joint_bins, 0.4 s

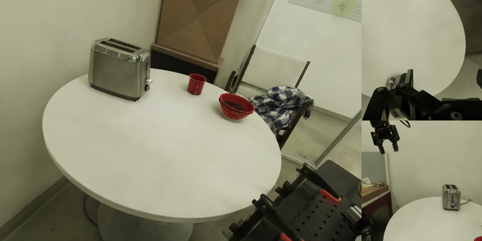R joints 10 -49 8 -153 1 119 -2, 346 100 483, 24 0 -97, -30 95 -7, 87. Camera 170 419 433, 58 -60 -55, -59 -78 23

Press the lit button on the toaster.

121 141 116 121 138 141 139 240
